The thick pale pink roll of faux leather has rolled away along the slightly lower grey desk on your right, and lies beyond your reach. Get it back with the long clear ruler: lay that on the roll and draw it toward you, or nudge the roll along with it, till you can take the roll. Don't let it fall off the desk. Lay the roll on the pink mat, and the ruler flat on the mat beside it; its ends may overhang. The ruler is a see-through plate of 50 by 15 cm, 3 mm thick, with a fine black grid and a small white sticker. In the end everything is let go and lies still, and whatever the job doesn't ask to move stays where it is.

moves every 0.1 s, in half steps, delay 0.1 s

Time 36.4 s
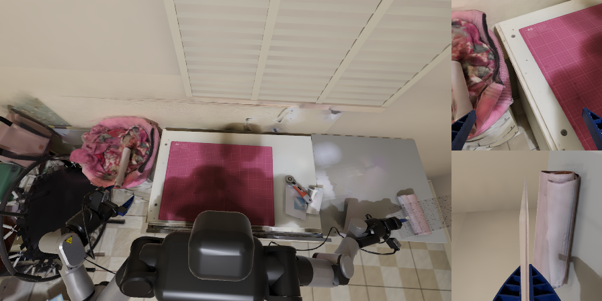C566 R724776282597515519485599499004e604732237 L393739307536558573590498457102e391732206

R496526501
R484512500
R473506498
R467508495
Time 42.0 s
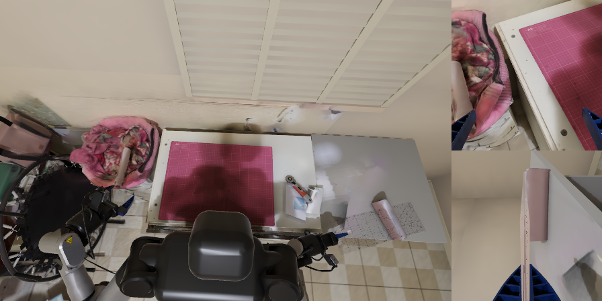C566 R647774266596513523487599497004e570737189 L393739307536558573590498457102e391732206

R477508493
R472506490
R466506489
R466508489
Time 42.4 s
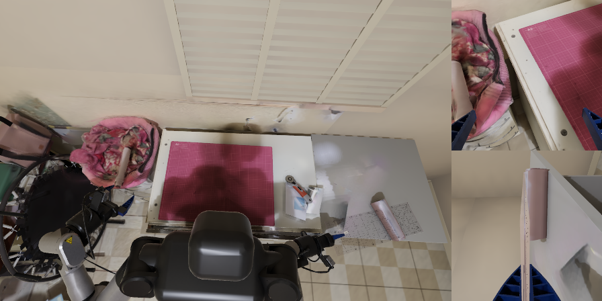C566 R643773265596513523487599497004e566737187 L393739307536558573590498457102e391732206

R466508489
R466508489
R477508493
R477510493501498504497
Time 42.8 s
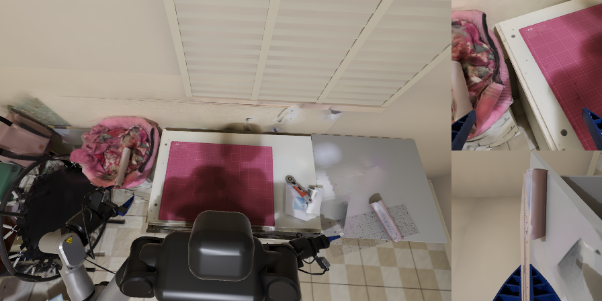C566 R638773263596513523488599496004e562737185 L393739307536558573590498457102e391732206

R470508490
R464508491
R464508491
R464508491
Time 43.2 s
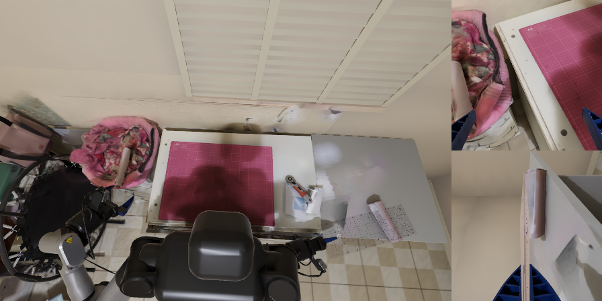C566 R633773262596513524488599496004e560735184 L393739307536558573590498457102e391732206

R464508491
R477508495
R477508493
R473506492
